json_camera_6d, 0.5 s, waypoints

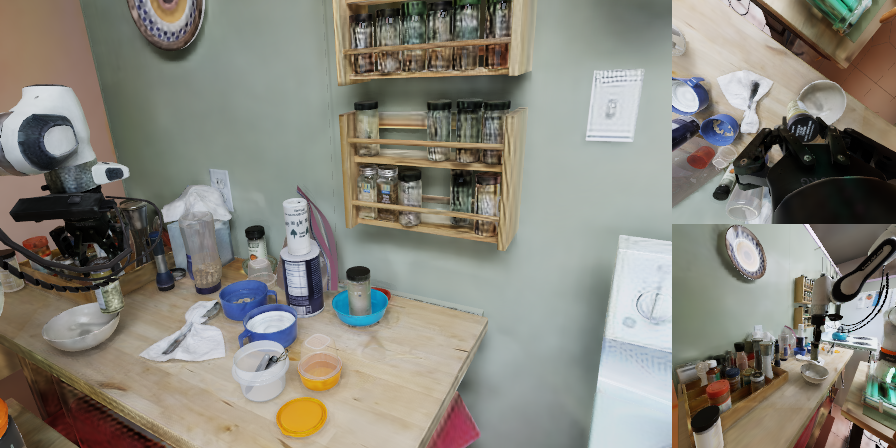R -455 91 882, 7 92 39, -100 5 4, 50. Camera 528, -7 -93 -35
{"arm": {"position": [-0.455, 0.091, 0.882], "rotation": [-0.020, 0.394, -0.919, -0.998, 0.052, 0.044], "gripper": 0.050}}

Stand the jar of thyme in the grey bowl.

{"arm": {"position": [-0.507, 0.099, 0.893], "rotation": [-0.042, 0.404, -0.914, -0.997, 0.046, 0.066], "gripper": 0.011}}
